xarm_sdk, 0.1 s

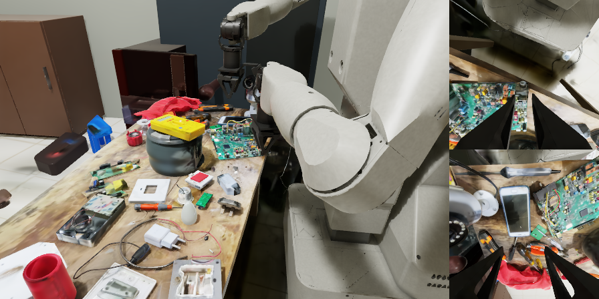R 427 -209 131, 0 -1 -100, 18 98 -1, 71. L 305 1 28, 3 0 -100, -33 95 -1, 29. Camera 323 773 451, 11 -86 -49, -99 -13 0
right.set_servo_cartesian([426.9, -208.7, 130.7, -179.7, 0.2, 169.6])
right.set_gripper_position(671)
left.set_servo_cartesian([304.9, 1.0, 28.4, -179.7, 1.6, -161.0])
left.set_gripper_position(276)

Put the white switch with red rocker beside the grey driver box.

right.set_servo_cartesian([427.0, -208.9, 130.7, -179.7, 0.2, 169.5])
right.set_gripper_position(685)
left.set_servo_cartesian([304.6, 0.5, 54.1, -179.6, 1.6, -160.8])
left.set_gripper_position(285)
